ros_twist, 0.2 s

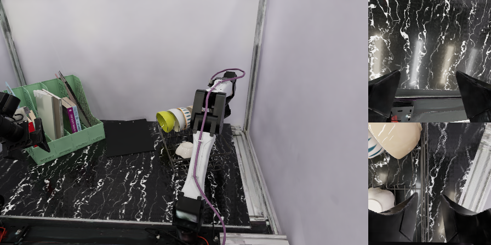R 546 -418 155, 64 20 -74, 28 -96 -1, 39. L 210 240 182, 60 -13 -79, 20 -93 30, 92. Camera -547 -319 732, 87 4 -48, 4 -100 0

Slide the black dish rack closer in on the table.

right_twist: {linear: {x: 0.028, y: 0.011, z: -0.060}, angular: {x: 0.00, y: 0.00, z: 0.00}}
right_gripper: {position: 0.039}
left_twist: {linear: {x: 0.000, y: 0.000, z: 0.000}, angular: {x: 0.00, y: 0.00, z: 0.00}}
left_gripper: {position: 0.092}
